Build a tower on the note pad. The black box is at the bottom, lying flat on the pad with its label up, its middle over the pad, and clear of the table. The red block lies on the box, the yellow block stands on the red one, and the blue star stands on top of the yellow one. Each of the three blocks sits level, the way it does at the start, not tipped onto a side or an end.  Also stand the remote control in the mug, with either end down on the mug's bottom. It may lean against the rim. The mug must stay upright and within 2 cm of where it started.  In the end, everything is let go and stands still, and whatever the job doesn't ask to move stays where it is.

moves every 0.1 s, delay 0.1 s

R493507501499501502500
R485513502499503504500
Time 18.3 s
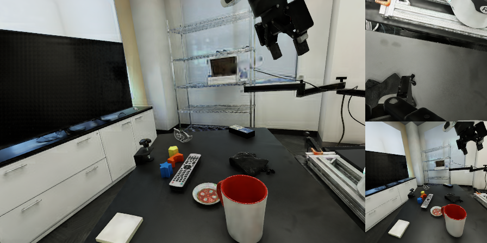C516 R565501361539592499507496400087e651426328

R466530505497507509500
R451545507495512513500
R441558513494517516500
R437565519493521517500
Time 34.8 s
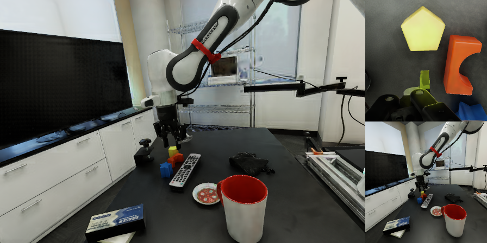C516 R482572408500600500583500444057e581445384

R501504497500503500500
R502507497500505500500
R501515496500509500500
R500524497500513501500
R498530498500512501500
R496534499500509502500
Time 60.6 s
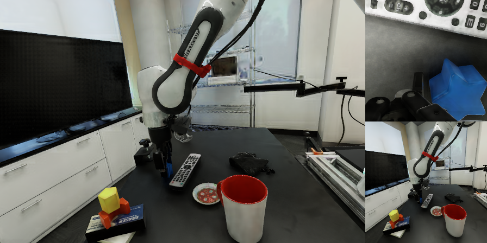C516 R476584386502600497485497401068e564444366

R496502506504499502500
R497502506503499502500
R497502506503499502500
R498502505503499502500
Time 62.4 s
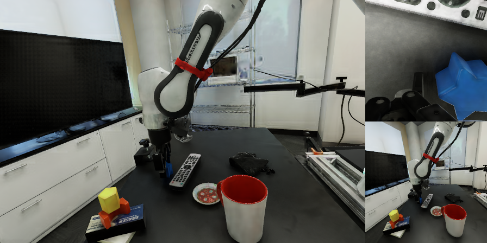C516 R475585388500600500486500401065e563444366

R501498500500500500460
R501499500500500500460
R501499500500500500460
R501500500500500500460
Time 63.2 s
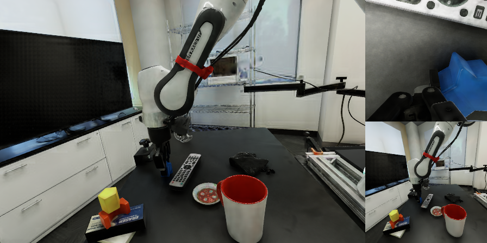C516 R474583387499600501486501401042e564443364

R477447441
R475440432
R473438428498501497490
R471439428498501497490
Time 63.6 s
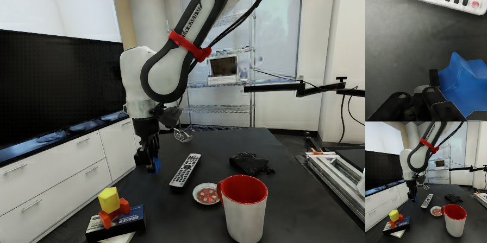C516 R466567369498600502487502401042e566437356

R469443428498501497490
R468447427497501498490
R469459430497501498490
R470469435497501497490
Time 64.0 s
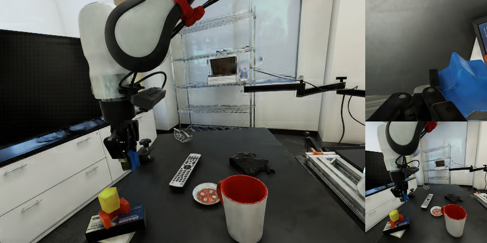C516 R458552351498600503487503401042e567434348

R477488452497501497490
R482504467496501497490
R487511482496501497490
R491513492497501496490
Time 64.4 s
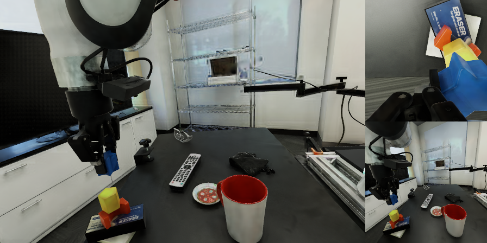C516 R453546337497600503487503401042e565434344

R492509495497501497490
R492504496497501497490
R493502496498500497490
R494501496498500497490
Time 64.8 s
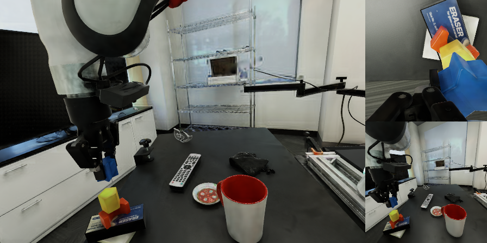C516 R452548336498600502486502401042e563436344

R495502495
R496502495
R497501495
R499500497
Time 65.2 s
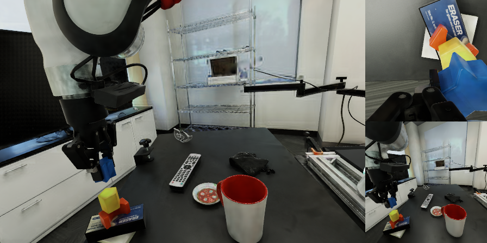C516 R450548336500600501485501401042e561437344

R500499498
R502499500
R502499500
R502499501
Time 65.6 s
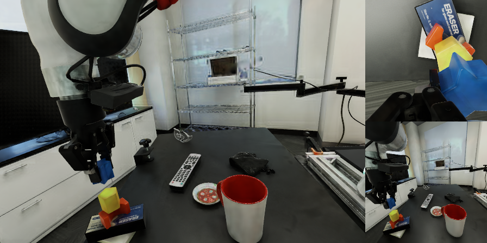C516 R450548335501600500485500401042e561438344

R502499501
R502499501
R502499501
R502499501
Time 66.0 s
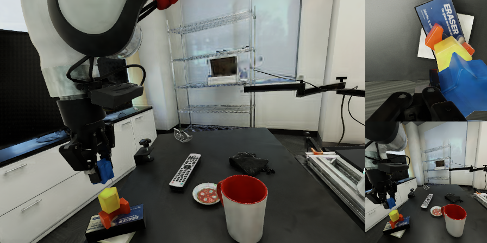C516 R450548335501600500486500401042e561438344

R502499501
R502507502
R502515502
R502521502
R500526502
R497525503
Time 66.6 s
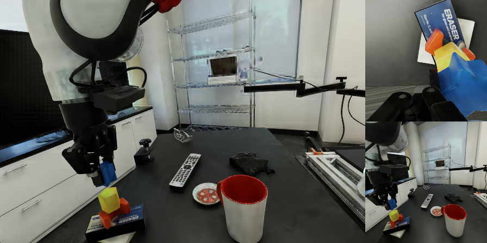C516 R451551334502600500486500401042e560438345

R495522504500500503490
R494517504501500503490
R494513504501500503490
R494509504501500503490
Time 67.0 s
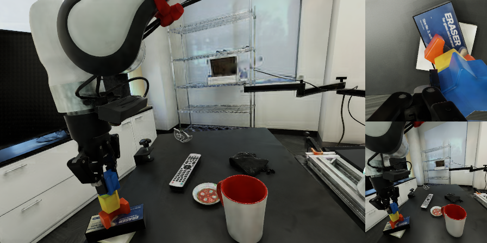C516 R452556334503600499486499401042e559440345

R494507504502500503490
R495506504502500503490
R495506504502500503490
R495506504502500503490
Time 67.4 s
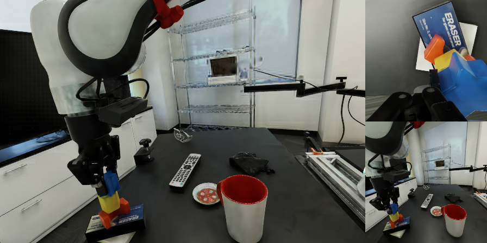C516 R451556334502600499486499401042e558440345

R496506504502500502490
R497504502
R498502501
hold
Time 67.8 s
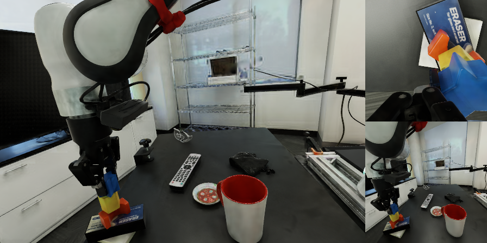C516 R451557336500600500486500401042e558441345

R499501499500501501528
R500501499500501500528
R500500500500501500528
R501499500500501500521
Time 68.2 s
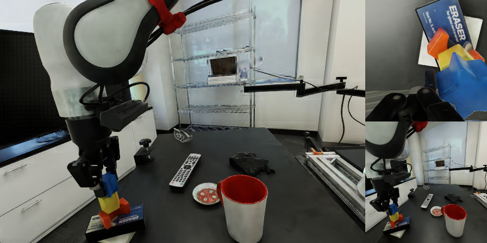C516 R450558335500600500486500401054e558441345

R500489500500500500511
R500480500
R505462502502493497500
R511446504504486493500
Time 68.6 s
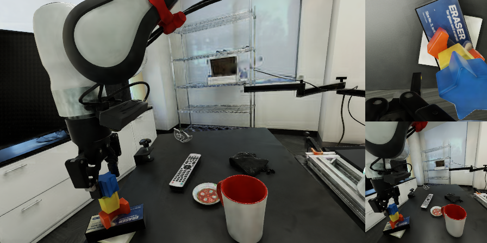C516 R450557335500600500486500401070e559440345

R524447508506476488500
R533454511508468485500
R540471515509463482504
R543486518509461481500
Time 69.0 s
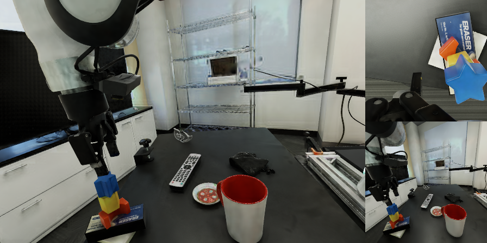C516 R455544338508599509508508401070e562437343

R544499522509460480505
R545507525508460480500
R547516529509460479500
R548521532509460479500
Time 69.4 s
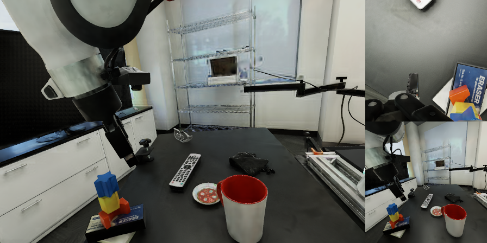C516 R466545345519595524546513412076e563436342

R548530537509460480500
R547537541509460480500
R540542542507465482500
R533545541506469485500
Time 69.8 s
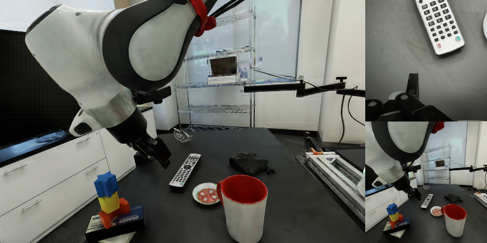C516 R478556356524587544578509438076e563436342

R523537531503477489500
R515529523501483492500
R507514512499490495500
R502504506499494497500
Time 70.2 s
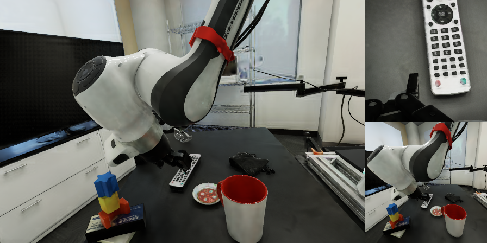C516 R486568365523581554590503457076e561437344

R499498503498496498500
R499497502498497498500
R499497502498498498500
R499497502
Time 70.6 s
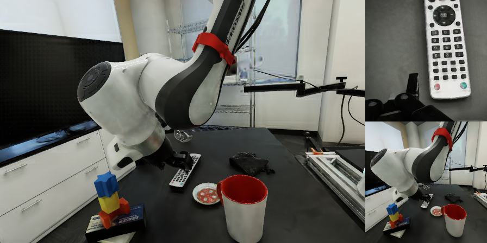C516 R486569366523581554592501460076e561438344

R499497502
R499497501
R499497500
R499497498
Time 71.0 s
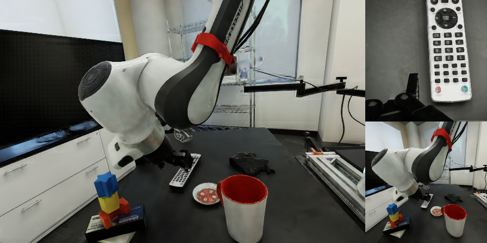C516 R486569367523581554592500461076e561438344

R500498497
R501499496
R502500497
R502500498
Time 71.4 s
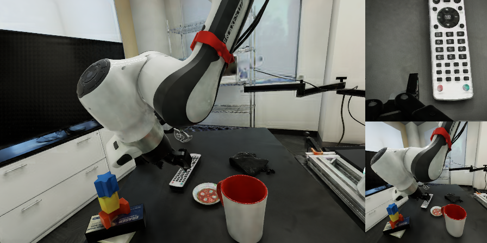C516 R485569367522582553592500461076e561437345

R502500500
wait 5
R502503505501499500500
R504506509
R507518517
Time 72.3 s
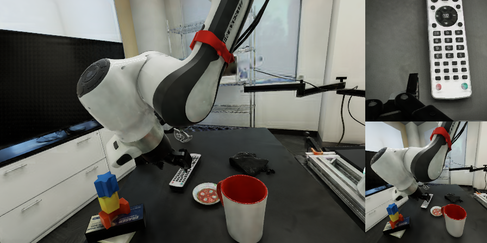C516 R486569367523582553592500461076e561438345

R509529524
R508538528
R507544528
R504540523
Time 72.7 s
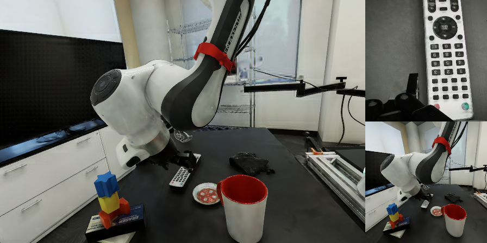C516 R489574373524581553592498461076e560439347

R502534517
R499526511501499503500
R497519508501499503500
R496513505501499503500
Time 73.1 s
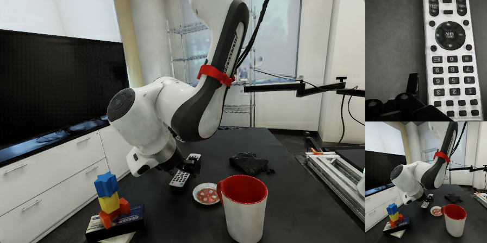C516 R492582377525581552592497461076e558442350

R495510504502499503500
R495509504502499503500
R495508504502499503500
R495509503501499503500
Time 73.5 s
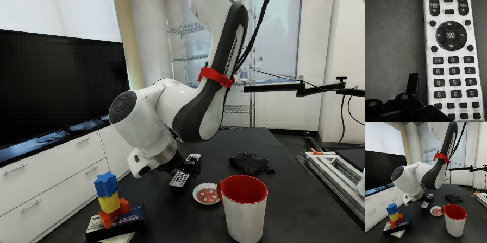C516 R492583378525581553592497461076e557443350

R495509503501499503500
R497508502501499503500
R498506501
R499503500
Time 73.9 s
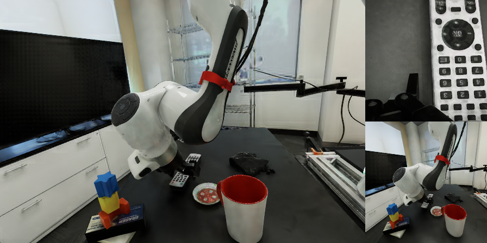C516 R491585379522582553593499462076e557443350

hold
R500498499
R500497499
R500497500
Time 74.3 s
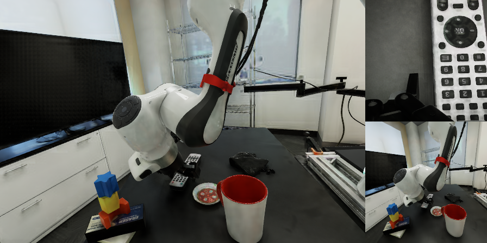C516 R491586379522582554593500462076e556444350

R501497501
R501497501
R501497501
R501497500
R501497500
R501498500
hold
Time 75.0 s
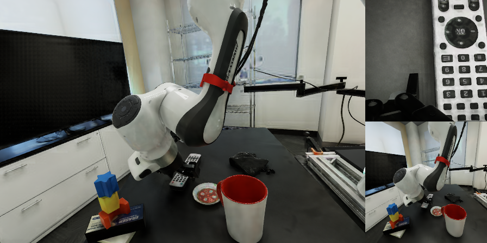C516 R490585379521582554593500462076e556444350

hold
hold
hold
hold
